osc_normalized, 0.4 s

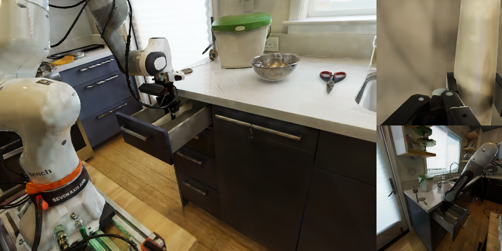R 528 159 -114, -3 0 -100, 0 100 0, 35. Camera -84 -563 374, 61 61 -51, 65 -75 -13

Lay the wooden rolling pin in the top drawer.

[-0.003, -0.001, -0.071, -0.002, -0.016, 0.001, 1.00]
